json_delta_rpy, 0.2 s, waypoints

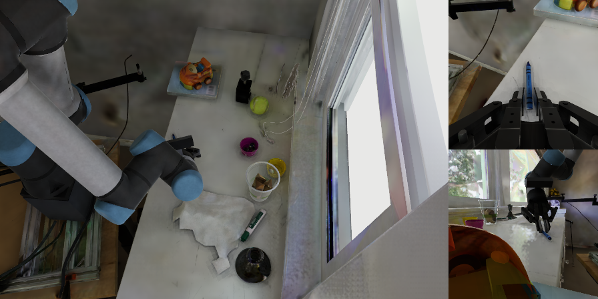R 374 118 22, -28 72 -64, 93 36 0, 14. Camera 567 -425 933, -4 52 -85, 100 8 0

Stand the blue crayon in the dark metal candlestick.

{"arm": {"position": {"x": 0.0, "y": 0.0, "z": 10.0}, "rotation": {"roll": 0.1, "pitch": -0.4, "yaw": -0.1}, "grip": 0.00}}
